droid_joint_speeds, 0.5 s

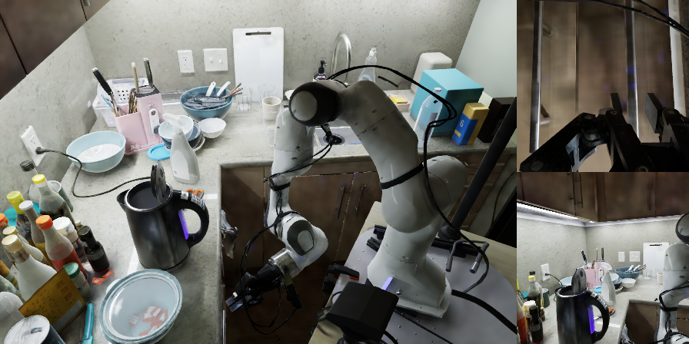R joints -19 53 22 -142 120 113 -102, 375 272 72, 44 86 -24, 23 15 96, 29. Camera 51 690 984, 39 -68 -62, -87 -49 0

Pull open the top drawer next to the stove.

[0.03, 0.07, 0.06, 0.15, 0.02, 0.05, 0.03, 1.00]
